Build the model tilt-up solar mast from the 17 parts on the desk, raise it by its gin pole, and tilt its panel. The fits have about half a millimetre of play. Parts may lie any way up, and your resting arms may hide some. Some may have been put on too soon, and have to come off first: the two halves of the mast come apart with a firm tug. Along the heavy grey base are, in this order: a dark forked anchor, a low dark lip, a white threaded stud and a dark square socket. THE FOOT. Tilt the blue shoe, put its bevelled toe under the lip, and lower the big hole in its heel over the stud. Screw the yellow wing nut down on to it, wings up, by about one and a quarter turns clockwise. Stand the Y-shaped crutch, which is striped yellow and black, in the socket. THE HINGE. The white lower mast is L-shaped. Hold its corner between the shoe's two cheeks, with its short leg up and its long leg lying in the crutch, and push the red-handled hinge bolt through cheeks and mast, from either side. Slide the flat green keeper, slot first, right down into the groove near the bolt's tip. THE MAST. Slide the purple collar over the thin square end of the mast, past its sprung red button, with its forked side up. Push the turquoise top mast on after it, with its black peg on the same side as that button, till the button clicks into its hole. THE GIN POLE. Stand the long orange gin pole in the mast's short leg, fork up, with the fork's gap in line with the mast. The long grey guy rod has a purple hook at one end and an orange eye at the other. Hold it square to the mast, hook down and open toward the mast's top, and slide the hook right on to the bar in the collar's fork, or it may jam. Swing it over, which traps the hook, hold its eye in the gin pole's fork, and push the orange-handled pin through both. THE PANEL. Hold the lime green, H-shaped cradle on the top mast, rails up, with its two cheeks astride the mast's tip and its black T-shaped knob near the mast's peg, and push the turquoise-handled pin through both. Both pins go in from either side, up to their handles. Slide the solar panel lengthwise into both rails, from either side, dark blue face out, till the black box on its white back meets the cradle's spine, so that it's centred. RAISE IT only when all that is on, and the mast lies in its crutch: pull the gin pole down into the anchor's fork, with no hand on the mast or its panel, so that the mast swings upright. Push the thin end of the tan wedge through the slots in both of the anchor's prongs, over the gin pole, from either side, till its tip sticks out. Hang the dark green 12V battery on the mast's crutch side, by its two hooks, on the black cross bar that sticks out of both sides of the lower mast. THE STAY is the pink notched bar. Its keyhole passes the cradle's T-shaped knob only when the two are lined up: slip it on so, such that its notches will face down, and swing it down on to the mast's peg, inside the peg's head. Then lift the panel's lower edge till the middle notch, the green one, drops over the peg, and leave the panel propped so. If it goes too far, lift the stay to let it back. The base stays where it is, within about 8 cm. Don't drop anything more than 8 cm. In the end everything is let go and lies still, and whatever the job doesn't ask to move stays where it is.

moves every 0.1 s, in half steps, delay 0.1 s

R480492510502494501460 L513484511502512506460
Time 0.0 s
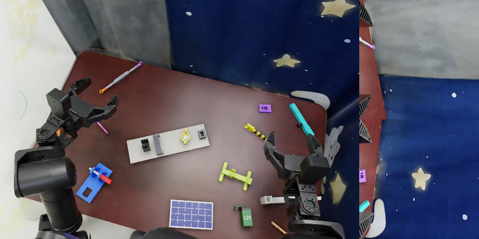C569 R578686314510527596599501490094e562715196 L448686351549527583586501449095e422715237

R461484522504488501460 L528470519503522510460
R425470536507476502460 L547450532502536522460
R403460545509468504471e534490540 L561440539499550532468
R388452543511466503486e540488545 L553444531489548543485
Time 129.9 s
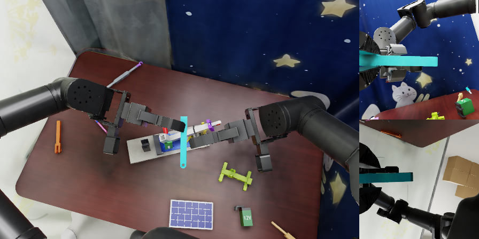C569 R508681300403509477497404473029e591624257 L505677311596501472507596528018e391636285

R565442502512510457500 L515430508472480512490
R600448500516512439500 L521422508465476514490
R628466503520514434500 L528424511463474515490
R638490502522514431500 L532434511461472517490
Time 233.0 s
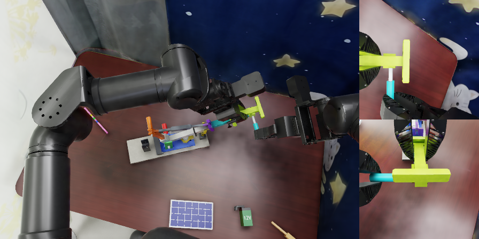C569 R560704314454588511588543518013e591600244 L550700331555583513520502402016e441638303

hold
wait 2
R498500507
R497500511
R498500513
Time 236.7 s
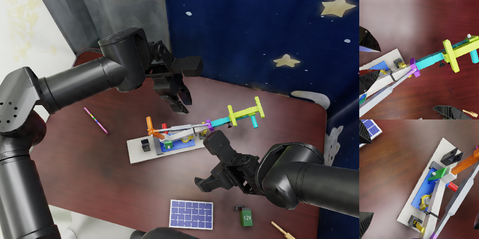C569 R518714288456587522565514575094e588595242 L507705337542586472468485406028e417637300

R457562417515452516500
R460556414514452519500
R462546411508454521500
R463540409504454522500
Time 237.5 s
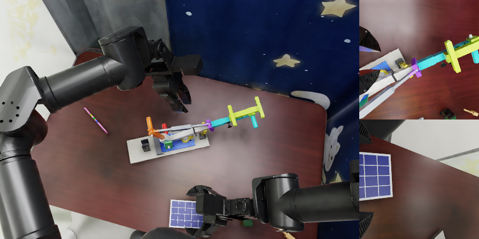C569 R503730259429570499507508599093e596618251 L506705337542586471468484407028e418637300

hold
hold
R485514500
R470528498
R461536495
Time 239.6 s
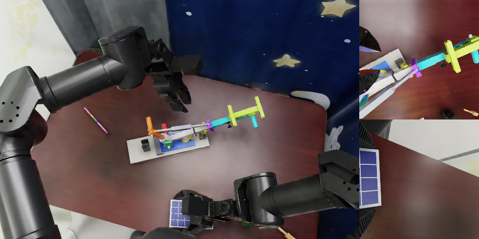C569 R494737258429570498506509599084e590627258 L506704337542586471468484407028e418637300

R554440570502482499490
R574460604504482501490
R584484609504482501490
R579520600506484498490
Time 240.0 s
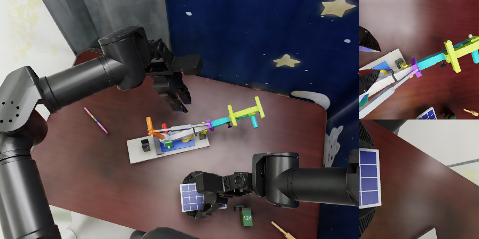C569 R505727272429569487491510599084e593619254 L506704337542586471468484407028e418637300

R566544583504484501490
R536552546500490500490
R511552518
R498534499
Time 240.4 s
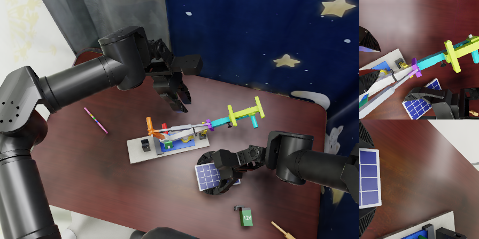C569 R516735285431570482482508598084e594627256 L506704337542586471468484407028e418637300

R500522500
R499508502
hold
hold
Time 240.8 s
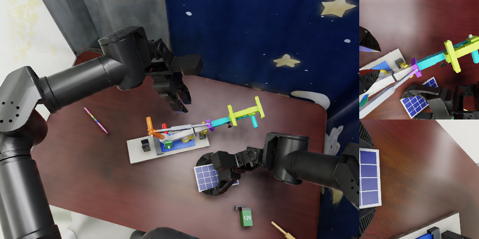C569 R516739285431570482482508598084e593631257 L506704337542586471468484407028e418637300

hold
hold
R500500500500500500514
R500500500500500500511
R500500500500500500509
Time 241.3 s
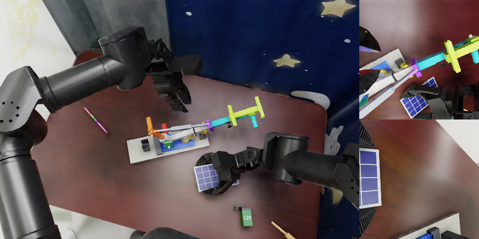C569 R516739285431570482482508598086e593631257 L506704337542586471468484407028e418637300

R500500500500500500505
hold
hold
hold
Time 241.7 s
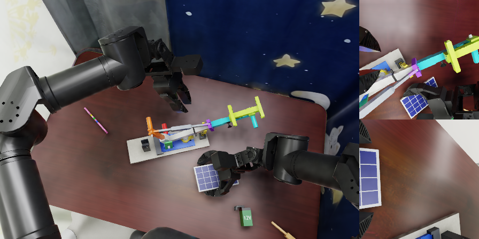C569 R516739285431570482482508598094e592630257 L506704337542586471468484407028e418637300

hold
R502500499504500491500
R502502499508500479500
R501500498511496466500
R503500495512496455500
R499500496512496457500
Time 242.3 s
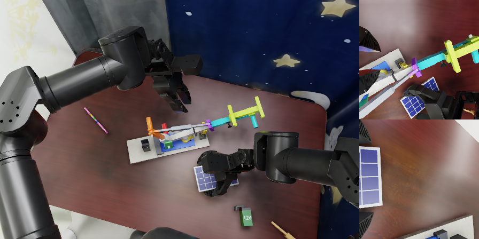C569 R517741286446583487483505598094e586622259 L506704337542586471468484407028e418637300

R499500496511496459500e445456510
R501506496512498461500e453476509
R493504496511496466500
R494504493508496471500
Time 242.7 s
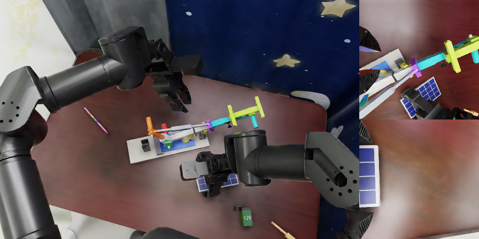C569 R517742286474596494483501599094e574613262 L506704337542586471468484407028e418637300

R499502498506498477500e472504510
R501500498503498489460e504512505
R493500496500500500460
R499500498500500500460
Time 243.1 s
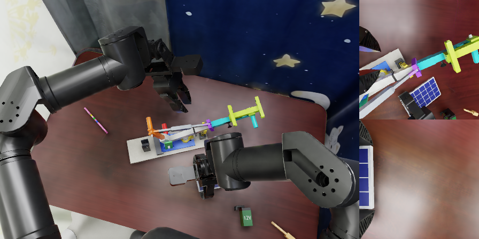C569 R517743286487599498481500598086e567612264 L506704337542586471468484407028e418637300

R501500498500500500460
R501500498500500500460
R501500498498500501460
hold
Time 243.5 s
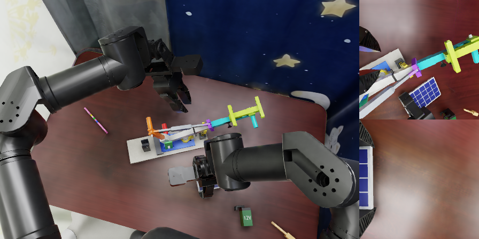C569 R517743286487599498481500598084e567612264 L506704337542586471468484407028e418637300

hold
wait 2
R502478501499496498490
R507454502499492498490
R521418502500470494490e533450463
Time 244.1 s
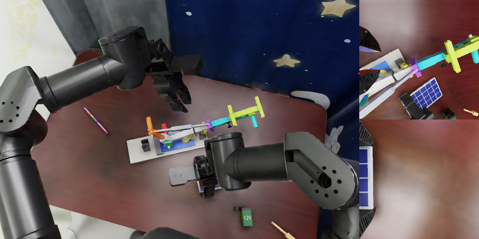C569 R517740285487599496480501598084e568610263 L506704337542586471468484407028e418637300

R537394500499450488490e544440450
R551386498499440488490
R567386493498434486490
R586402494497434484490
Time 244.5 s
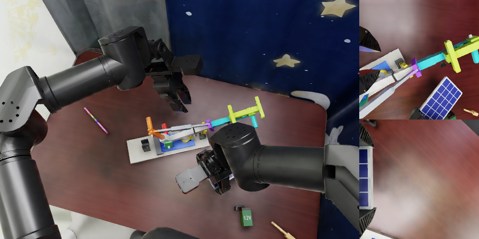C569 R526719284498600491444506582084e576598253 L506704337542586471468484407028e418637300

R590414495497434484490e553470439
R593432498497436482490e551488452
R588446504497436484490
R584468509497434484490
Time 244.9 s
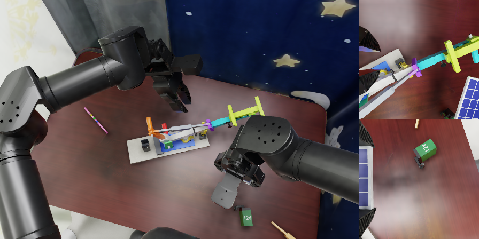C569 R545703282515598492412517543084e585592241 L506704337542586471468484407028e418637300

R579482515497434484490
R561502518496440485490
R545516525496446487490
R523518521495460491490
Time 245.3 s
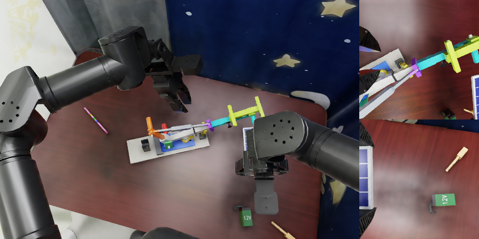C569 R561701285529596500404529498084e588594241 L506704337542586471468484407028e418637300

R509516516496474495490
R503508510499486498490
hold
hold
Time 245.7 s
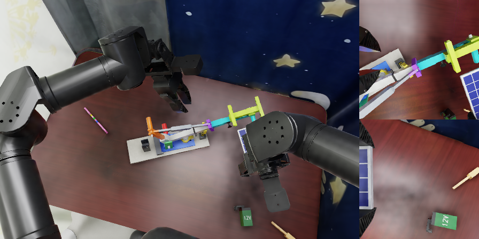C569 R563703288532595504407532481084e587597244 L506704337542586471468484407028e418637300

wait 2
R495498512
R492498523
R493500519
R497500505
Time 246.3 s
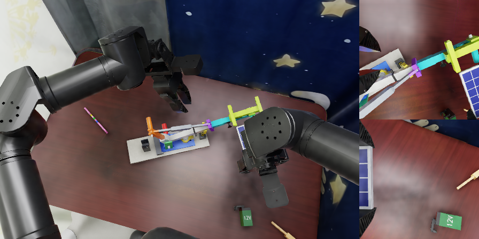C569 R562703290532595504407532481084e586597245 L506704337542586471468484407028e418637300

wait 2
R498500501
R497500503
R498500507
R498502507
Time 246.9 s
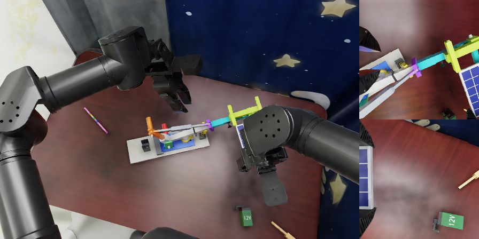C569 R562703291532595504407532481084e586597246 L506704337542586471468484407028e418637300

R498502507
R496500509
R497500511
R497500511
